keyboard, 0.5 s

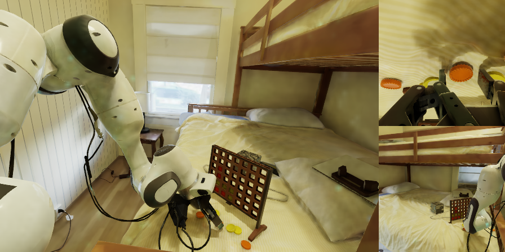R 128 525 530, 56 83 7, -33 14 93, 47. Camera 641, 2 30 95, 100 -5 0

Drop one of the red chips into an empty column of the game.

-
